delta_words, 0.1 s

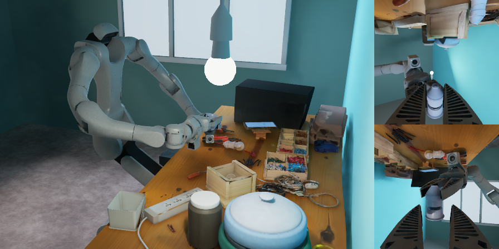R 112 578 1678, 48 6 88, -88 0 48, 71. L 114 622 1671, 2 -27 -96, 100 0 2, 40. Camera 828, 0 34 94, 100 0 0

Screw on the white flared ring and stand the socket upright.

R right 3 up 6 near 3 tipright 1 open 1 L right 0 tipaway 0 close 14
